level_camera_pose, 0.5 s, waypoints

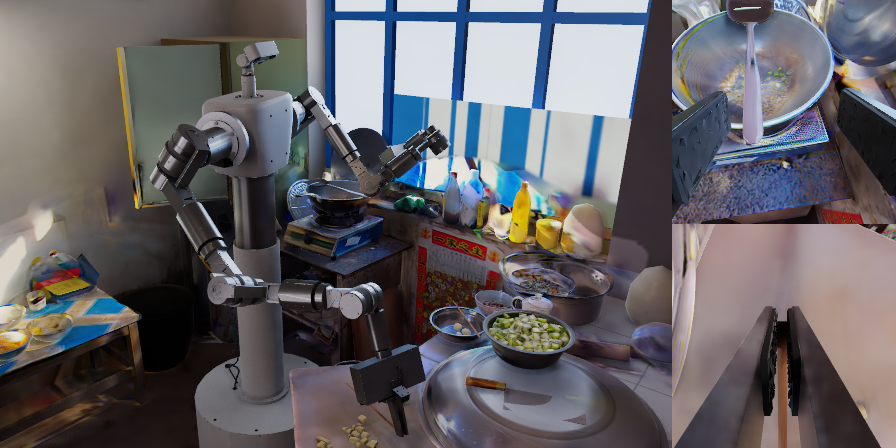R 149 902 1105, 23 92 -31, -85 4 -52, 5. L 190 625 2390, -52 62 59, 75 0 66, 62. Camera 986, 0 34 94, 100 0 0
R537726526523592469415504448005 L547656847448562559575500566062

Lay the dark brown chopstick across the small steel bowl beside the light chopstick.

R551715558540588474413526457000 L547657848447562559574500567062
